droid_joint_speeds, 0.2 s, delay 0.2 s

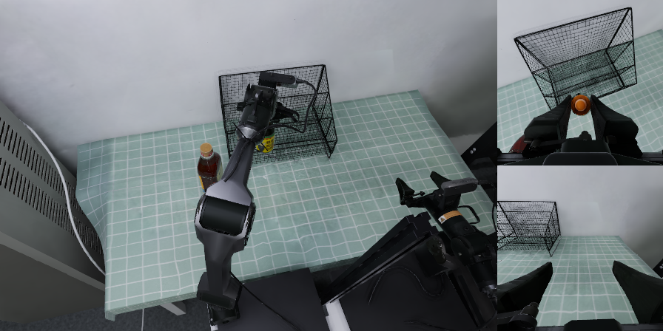R joints -4 -3 4 -4 17 4, 182 -298 164, 96 -1 -27, -1 -100 1, 100. L joints -28 99 -98 0 58 -5, 412 94 279, 51 -21 -83, -39 -92 0, 30. Camera -142 257 940, 51 -11 -85, -20 -98 0

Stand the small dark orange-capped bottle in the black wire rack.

[0.00, 0.00, 0.00, 0.00, 0.00, 0.00, 0.00, 0.02, 0.10, -0.14, -0.04, 0.04, 0.06, 1.00]
